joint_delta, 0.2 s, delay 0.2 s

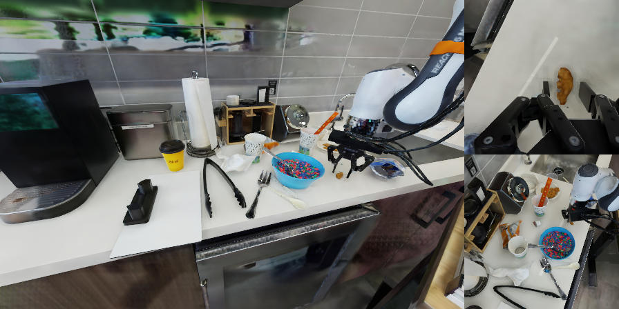R joints 5 14 2 -157 -6 172 89, 379 56 17, -1 0 -100, 98 22 -1, 44. Camera 186 667 370, 74 -47 -49, -54 -84 0

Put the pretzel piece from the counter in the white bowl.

R509533491510494526507499
